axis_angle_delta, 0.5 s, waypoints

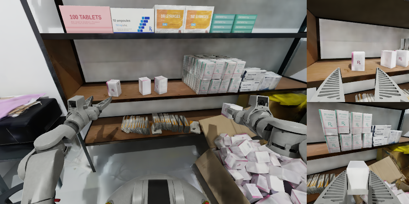R 412 -411 30, 90 -25 -35, -27 -96 -1, 61. L 490 309 63, 99 -12 -1, -12 -99 2, 99. Base. Camera -124 25 387, 87 -1 -49, -1 -100 0

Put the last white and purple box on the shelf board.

right position: 4.7 16.2 4.6; rotation: 0.04 -0.47 0.88 27.3; gripper: 5.8
left position: 0.0 0.0 0.0; gripper: 10.1
base: 0.0 0.0 0.0
